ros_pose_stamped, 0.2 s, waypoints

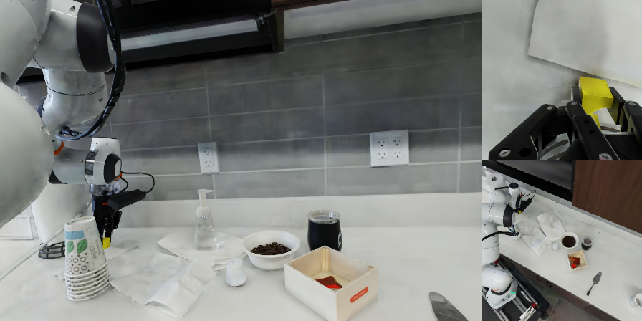R 483 485 24, -4 17 -98, -98 -21 0, 28. Camera -15 -303 346, 88 46 -11, 45 -89 -7
pose: {position: {x: 0.4834, y: 0.4853, z: 0.0244}, orientation: {x: -0.774, y: 0.627, z: 0.069, w: 0.055}}
gripper: {position: 0.0280}

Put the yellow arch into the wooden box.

pose: {position: {x: 0.4851, y: 0.4680, z: 0.0660}, orientation: {x: -0.772, y: 0.629, z: 0.071, w: 0.055}}
gripper: {position: 0.0000}
